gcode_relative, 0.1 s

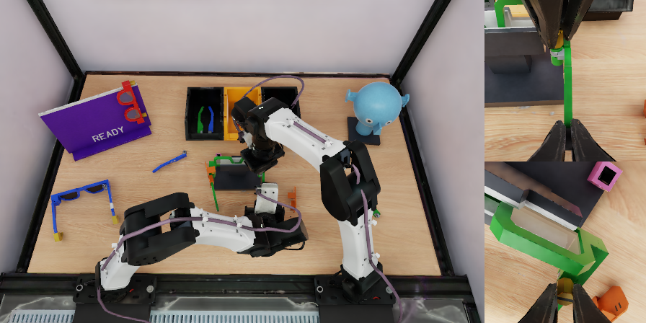R 310 -68 97, -2 -1 -100, 51 -86 0, 12. L 235 -75 64, 87 -3 -49, -3 -100 0, 5. Camera -164 -6 964, 50 -1 -87, 0 -100 1

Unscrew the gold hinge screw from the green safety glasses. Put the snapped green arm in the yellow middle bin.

T1 G91 G1 X0.0 Y0.0 Z0.0 A0.1 B0.0 C11.1 S0.0
T2 G91 G1 X0.0 Y0.0 Z0.0 A0.0 B0.0 C0.0 S0.0
